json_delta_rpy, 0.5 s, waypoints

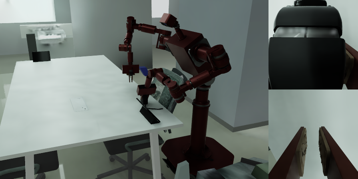R 335 -337 141, 1 8 -100, 98 -20 0, 13. L 292 -131 53, -4 -49 -87, -100 7 1, 43. Camera 1042 1675 839, -32 -88 -34, -94 34 0

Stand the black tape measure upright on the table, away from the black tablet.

{"right": {"grip": 0.15}, "left": {"position": {"x": 0.2, "y": -0.5, "z": -4.1}, "rotation": {"roll": 0.2, "pitch": 0.0, "yaw": 0.0}, "grip": 0.00}}
